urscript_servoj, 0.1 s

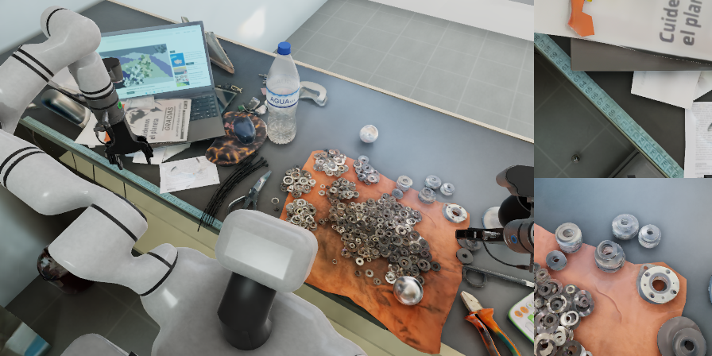R joints 30 55 -84 -100 -98 -90 193, 408 -302 72, 43 15 -89, 34 -94 0, 61. L joints -8 -29 76 88 74 108 -229, 212 450 96, 0 0 -100, 68 -74 0, 62. Camera -98 -88 711, 54 30 -79, 48 -88 -1
servoj([0.5239, 0.9634, -1.4687, -1.7404, -1.7056, -1.5708, 3.3675]) # right
rq_move(5) # right
servoj([-0.1310, -0.5104, 1.3301, 1.5385, 1.2863, 1.8901, -3.9944]) # left
rq_move(2) # left

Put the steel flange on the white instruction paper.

servoj([0.5811, 0.9840, -1.5100, -1.7242, -1.7461, -1.5663, 3.4191]) # right
rq_move(1) # right
servoj([-0.0992, -0.4846, 1.3473, 1.4523, 1.2876, 1.8770, -3.9125]) # left
rq_move(0) # left
